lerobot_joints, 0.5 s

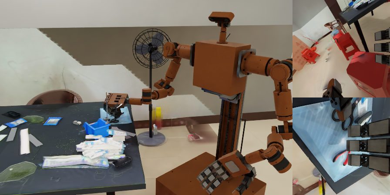R joints 103 -75 -101 -86 -67 68 56, 456 -600 43, -29 -2 -96, 31 94 -11, 25, tips -135 -57 127, -123 -86 124, -101 -113 122, -80 -139 110. L joints -85 -76 -118 91 -57 -114 2, 448 394 -11, 91 31 -26, 32 -95 -3, 121, tips -131 38 143, -216 178 107, -191 209 105, -161 232 94. Torso joints 599. Base. Camera 1411 959 857, -59 -73 -34, -78 63 0
{"right_j1.pos": 103.3, "right_j2.pos": -74.9, "right_j3.pos": -101.3, "right_j4.pos": -86.2, "right_j5.pos": -66.7, "right_j6.pos": 68.4, "right_j7.pos": 56.4, "right_grip.pos": 22, "right_thumb_x.pos": -134.6, "right_thumb_y.pos": -56.7, "right_thumb_z.pos": 127.2, "right_index_x.pos": -123.4, "right_index_y.pos": -85.9, "right_index_z.pos": 124.3, "right_middle_x.pos": -100.8, "right_middle_y.pos": -112.8, "right_middle_z.pos": 122.2, "right_ring_x.pos": -80.4, "right_ring_y.pos": -139.2, "right_ring_z.pos": 110.4, "left_j1.pos": -84.8, "left_j2.pos": -76.2, "left_j3.pos": -117.8, "left_j4.pos": 90.9, "left_j5.pos": -57.2, "left_j6.pos": -113.7, "left_j7.pos": 2.1, "left_grip.pos": 100, "left_thumb_x.pos": -131.4, "left_thumb_y.pos": 37.6, "left_thumb_z.pos": 143.2, "left_index_x.pos": -216.4, "left_index_y.pos": 177.9, "left_index_z.pos": 106.5, "left_middle_x.pos": -191.4, "left_middle_y.pos": 208.7, "left_middle_z.pos": 104.7, "left_ring_x.pos": -160.7, "left_ring_y.pos": 232.2, "left_ring_z.pos": 94.2, "t1.pos": 599.0, "forward.pos": 0.0, "left.pos": 0.0, "turn_left.pos": 0.0}

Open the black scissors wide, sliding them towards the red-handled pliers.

{"right_j1.pos": 104.3, "right_j2.pos": -75.2, "right_j3.pos": -102.1, "right_j4.pos": -83.1, "right_j5.pos": -67.5, "right_j6.pos": 68.3, "right_j7.pos": 58.5, "right_grip.pos": 21, "right_thumb_x.pos": -134.6, "right_thumb_y.pos": -56.7, "right_thumb_z.pos": 127.3, "right_index_x.pos": -123.9, "right_index_y.pos": -86.3, "right_index_z.pos": 124.4, "right_middle_x.pos": -101.4, "right_middle_y.pos": -113.3, "right_middle_z.pos": 122.3, "right_ring_x.pos": -80.9, "right_ring_y.pos": -139.7, "right_ring_z.pos": 110.5, "left_j1.pos": -84.8, "left_j2.pos": -76.2, "left_j3.pos": -117.8, "left_j4.pos": 90.9, "left_j5.pos": -57.2, "left_j6.pos": -113.7, "left_j7.pos": 2.1, "left_grip.pos": 100, "left_thumb_x.pos": -131.4, "left_thumb_y.pos": 37.6, "left_thumb_z.pos": 143.2, "left_index_x.pos": -215.7, "left_index_y.pos": 177.4, "left_index_z.pos": 107.1, "left_middle_x.pos": -191.4, "left_middle_y.pos": 208.7, "left_middle_z.pos": 104.7, "left_ring_x.pos": -160.4, "left_ring_y.pos": 232.0, "left_ring_z.pos": 94.5, "t1.pos": 599.0, "forward.pos": -0.1, "left.pos": 0.1, "turn_left.pos": 0.0}
